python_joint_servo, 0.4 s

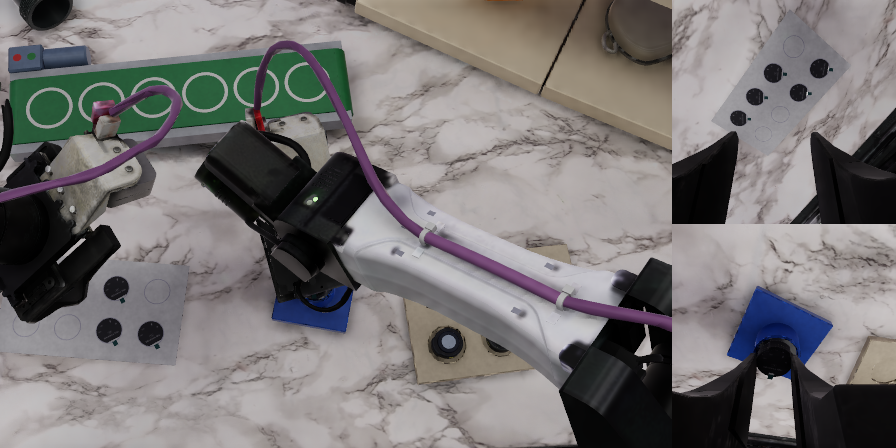R joints 53 121 94 -47 12 33, 273 38 50, 31 9 -95, 32 -95 1, 28. L joints -4 76 60 -57 20 47, 251 254 132, 24 -36 -90, -81 -58 1, 55. Camera 23 18 853, 35 0 -94, 3 -100 1
right.servo_j([0.928, 2.105, 1.634, -0.824, 0.206, 0.577])
right.gripper.move(0.028)
left.servo_j([-0.077, 1.318, 1.042, -0.993, 0.352, 0.813])
left.gripper.move(0.055)

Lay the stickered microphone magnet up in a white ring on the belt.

right.servo_j([0.828, 1.931, 1.481, -0.691, -0.030, 0.571])
right.gripper.move(0.017)
left.servo_j([-0.144, 1.233, 0.934, -0.825, 0.539, 0.743])
left.gripper.move(0.056)
